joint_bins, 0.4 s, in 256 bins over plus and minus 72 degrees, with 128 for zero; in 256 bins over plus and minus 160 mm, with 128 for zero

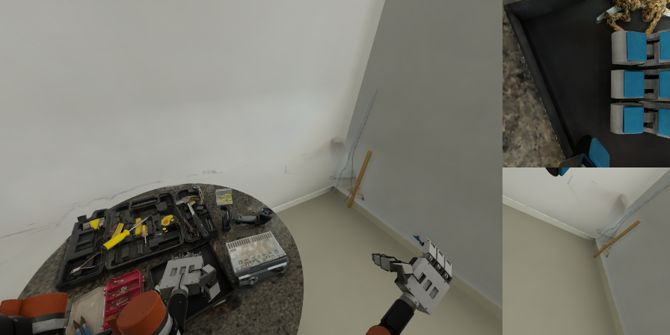R joints 114 -88 22 30 -64 -105 -10, 561 -507 45, 70 11 -71, -12 99 3, 142, tips -101 -34 150, -164 -200 127, -135 -219 125, -105 -237 123. L joints -115 -96 -18 93 46 -94 106, 447 153 18, -27 -7 -96, 71 66 -24, 13, tips -98 72 131, -86 94 120, -60 109 118, -33 121 110. Torso joints 500. Base. Camera 122 -1 719, 83 0 -55, 0 -100 0

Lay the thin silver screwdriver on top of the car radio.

128 128 128 128 128 128 128 254 128 128 128 128 128 128 128 128 128 128 128 128 128 128 128 127 128 128 128 26 128 128 128 128 128 128 128 128 128 128 128 128 128 128 128 128
